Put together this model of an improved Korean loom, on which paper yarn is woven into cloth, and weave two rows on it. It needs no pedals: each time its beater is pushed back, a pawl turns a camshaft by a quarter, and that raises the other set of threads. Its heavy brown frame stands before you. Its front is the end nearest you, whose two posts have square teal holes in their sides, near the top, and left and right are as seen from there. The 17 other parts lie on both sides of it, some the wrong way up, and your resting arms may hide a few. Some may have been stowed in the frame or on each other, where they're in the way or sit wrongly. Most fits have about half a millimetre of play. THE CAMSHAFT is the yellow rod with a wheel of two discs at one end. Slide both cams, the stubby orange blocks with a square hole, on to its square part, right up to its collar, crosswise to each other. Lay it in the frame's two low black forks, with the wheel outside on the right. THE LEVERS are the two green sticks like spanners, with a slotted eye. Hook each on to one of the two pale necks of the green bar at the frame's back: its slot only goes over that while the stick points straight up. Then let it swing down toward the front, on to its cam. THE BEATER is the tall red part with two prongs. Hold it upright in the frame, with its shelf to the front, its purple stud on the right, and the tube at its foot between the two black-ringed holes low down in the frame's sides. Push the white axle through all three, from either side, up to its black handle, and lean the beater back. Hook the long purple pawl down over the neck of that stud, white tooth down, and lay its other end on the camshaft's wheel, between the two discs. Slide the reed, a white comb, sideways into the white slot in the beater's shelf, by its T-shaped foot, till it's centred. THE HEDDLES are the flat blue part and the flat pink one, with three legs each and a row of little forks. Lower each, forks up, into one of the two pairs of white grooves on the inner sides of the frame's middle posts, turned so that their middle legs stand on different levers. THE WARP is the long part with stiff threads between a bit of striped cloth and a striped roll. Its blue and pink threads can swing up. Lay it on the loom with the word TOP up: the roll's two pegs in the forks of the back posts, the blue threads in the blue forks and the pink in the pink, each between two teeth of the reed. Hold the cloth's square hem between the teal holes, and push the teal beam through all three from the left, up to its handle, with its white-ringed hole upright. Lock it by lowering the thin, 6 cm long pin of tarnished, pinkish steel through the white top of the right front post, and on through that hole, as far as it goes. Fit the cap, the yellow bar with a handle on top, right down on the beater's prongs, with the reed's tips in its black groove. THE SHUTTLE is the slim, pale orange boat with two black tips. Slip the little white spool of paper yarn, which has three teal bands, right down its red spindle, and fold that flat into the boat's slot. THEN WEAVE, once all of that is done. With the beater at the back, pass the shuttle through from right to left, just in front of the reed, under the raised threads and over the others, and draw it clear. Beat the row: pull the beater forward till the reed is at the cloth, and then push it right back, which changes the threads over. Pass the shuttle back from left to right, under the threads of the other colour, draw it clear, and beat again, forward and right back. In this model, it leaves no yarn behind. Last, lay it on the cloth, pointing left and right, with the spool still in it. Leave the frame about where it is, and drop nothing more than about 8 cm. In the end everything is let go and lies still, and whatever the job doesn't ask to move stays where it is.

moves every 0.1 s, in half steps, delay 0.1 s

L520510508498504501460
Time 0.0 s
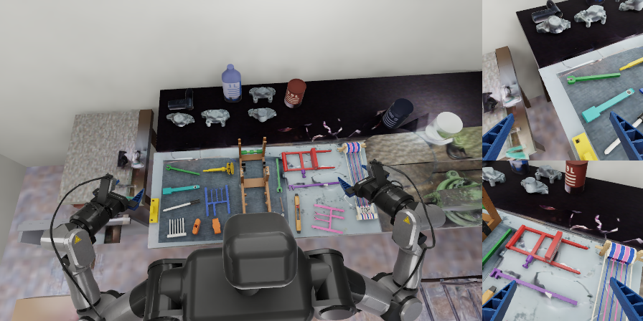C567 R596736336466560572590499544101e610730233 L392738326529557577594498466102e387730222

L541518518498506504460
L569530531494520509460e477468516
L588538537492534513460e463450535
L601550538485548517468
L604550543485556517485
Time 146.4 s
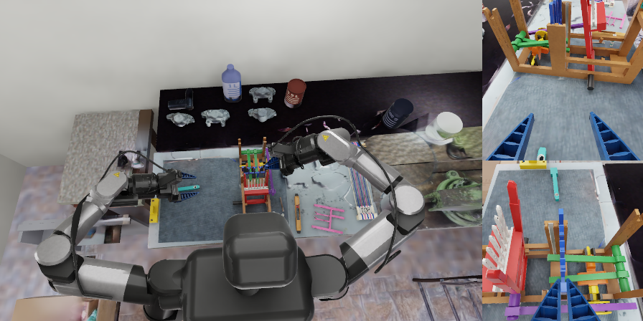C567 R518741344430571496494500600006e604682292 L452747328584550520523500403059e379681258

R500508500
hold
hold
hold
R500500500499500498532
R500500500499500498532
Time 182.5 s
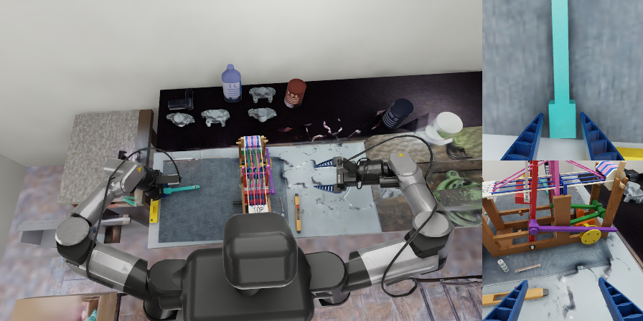C567 R565746335414550511513500599076e617680270 L413782333526597504513500401039e382691272

hold
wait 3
L499502498501500502460
L499502498501500502460
L501500497500500500475
L499500498500500500475
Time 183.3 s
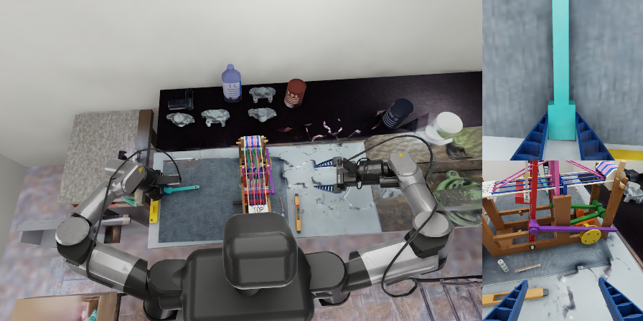C567 R565746335414550511513500599076e617680270 L414782333525597504513501401026e382691272

L499500498500500500475
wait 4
L505478497
L508454494
L538436474
L567434453
L583434434503506501490
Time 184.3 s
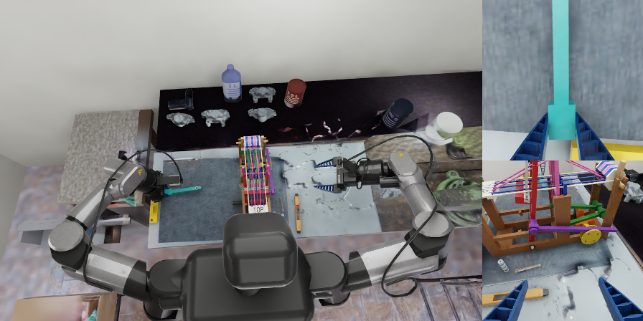C567 R565746335414550511513500599076e617680270 L416775329525597504515500401026e381687269

L587432432503508501490
L588432431503508501490
L587432429503508501490
L588432431502508499490
L588432431503506501490
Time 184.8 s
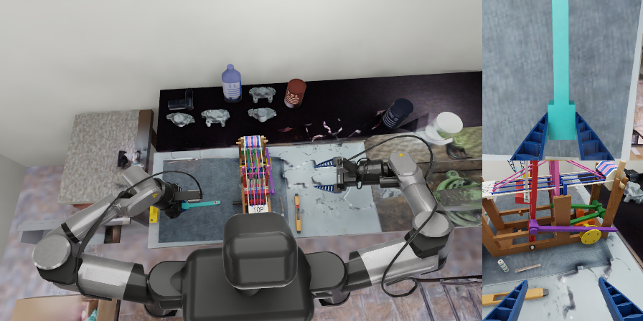C567 R565746335414550511513500599076e617680270 L441758309526597502511499401026e381677262

L579440438503506501490
L571446445504508499490
L554460462503506501490e511500527
L539468472e511502527
L522484485
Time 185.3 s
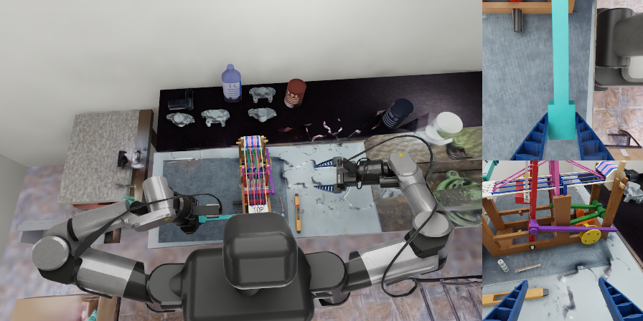C567 R565746335414550511513500599076e617680270 L457746295525597502508500400026e383674266

L508494497
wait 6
L501498502
L504500502503500501490
L508500502
L510500501
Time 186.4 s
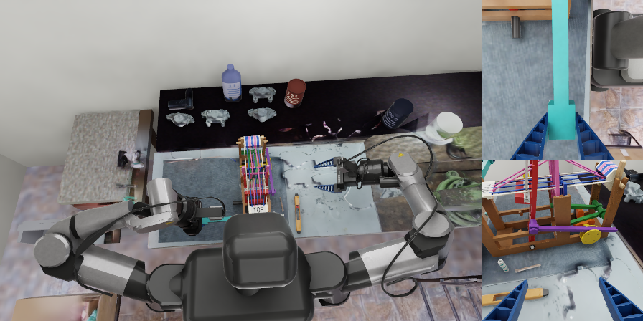C567 R565746335414550511513500599076e617680270 L460744293525597503507501400026e384674268

L510498501
L510500501
L510500501
L510500501
L510500501
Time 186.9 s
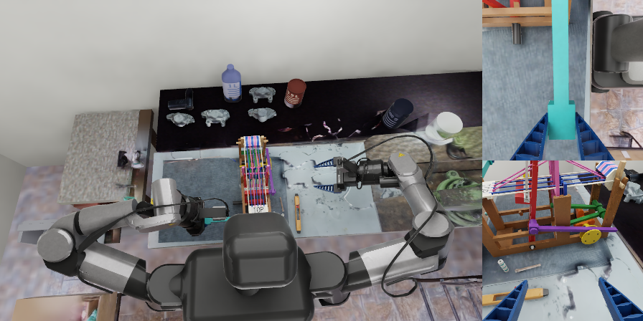C567 R565746335414550511513500599076e617680270 L462744293525597503507502400026e385675271

L510502501e508488509
L510502501e509486506
L510500501
L510500501
L510500501
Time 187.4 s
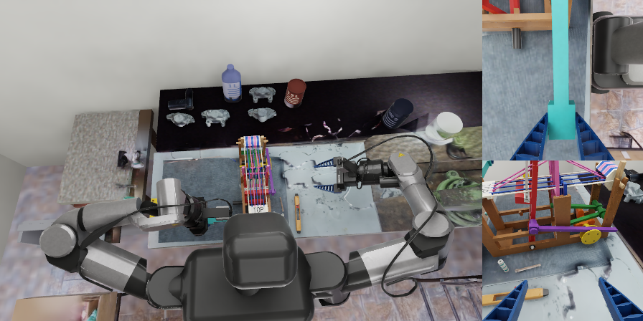C567 R565746335414550511513500599076e617680270 L465744294525597503507502400026e387673274

L510500501
L510500501
L511500502
L508500502
hold
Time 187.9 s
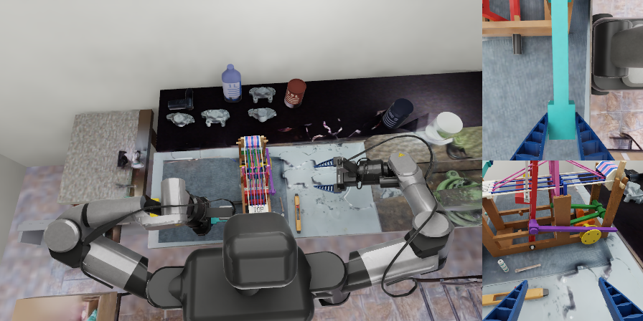C567 R565746335414550511513500599076e617680270 L467744294525597503507502400026e389673276

Le502490496
Le502490496
hold
hold
L517500500
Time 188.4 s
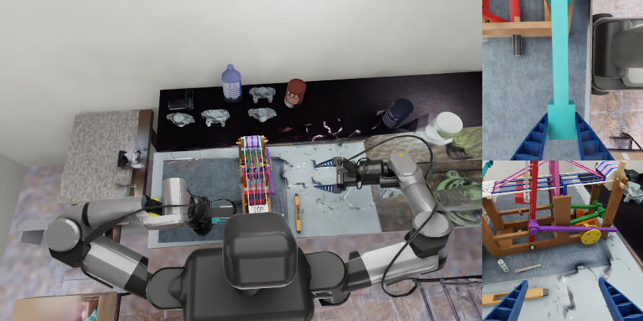C567 R565746335414550511513500599076e617680270 L468744294525597503507502400026e390672277

L537500502
L547500505
L547500505
L547500505
L545500503
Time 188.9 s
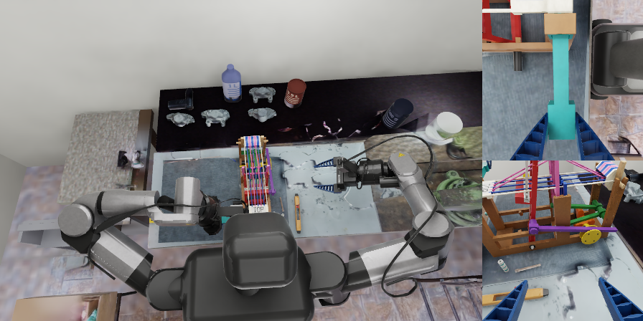C567 R565746335414550511513500599076e617680270 L477744294526597503508501400026e397673286

L545500503
L545500503
L543500503
L540502502e543480521
L531500503e532478512
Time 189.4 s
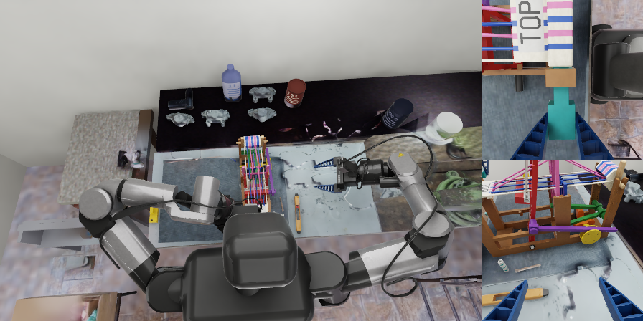C567 R565746335414550511513500599076e617680270 L488744295525597503507501400026e407672295

L518500502
L507500500
hold
hold
hold
